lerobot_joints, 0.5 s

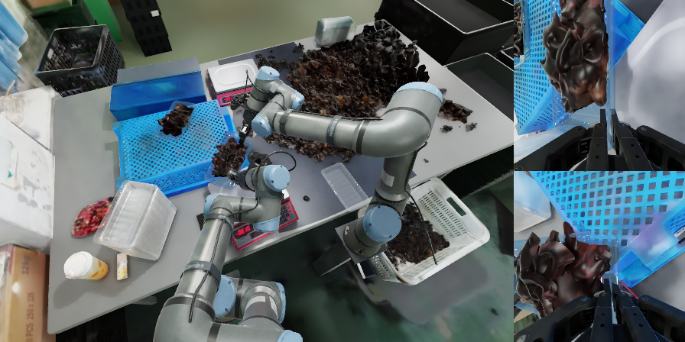R joints -57 -108 -93 -60 117 -11, 534 30 218, -14 44 -89, 68 -60 -41, 4. L joints -118 -75 -137 -35 122 23, 361 125 217, 54 31 -78, -52 -61 -60, 7. Camera -90 207 1055, 47 -19 -86, -37 -93 0
{"right_j1.pos": -56.5, "right_j2.pos": -108.4, "right_j3.pos": -93.1, "right_j4.pos": -60.1, "right_j5.pos": 116.7, "right_j6.pos": -11.0, "right_grip.pos": 4, "left_j1.pos": -117.5, "left_j2.pos": -74.6, "left_j3.pos": -136.7, "left_j4.pos": -35.0, "left_j5.pos": 121.7, "left_j6.pos": 23.3, "left_grip.pos": 8}

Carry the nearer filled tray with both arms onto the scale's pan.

{"right_j1.pos": -53.9, "right_j2.pos": -99.1, "right_j3.pos": -112.8, "right_j4.pos": -48.4, "right_j5.pos": 116.1, "right_j6.pos": -8.0, "right_grip.pos": 5, "left_j1.pos": -132.5, "left_j2.pos": -73.2, "left_j3.pos": -142.8, "left_j4.pos": -40.2, "left_j5.pos": 126.5, "left_j6.pos": 6.2, "left_grip.pos": 8}
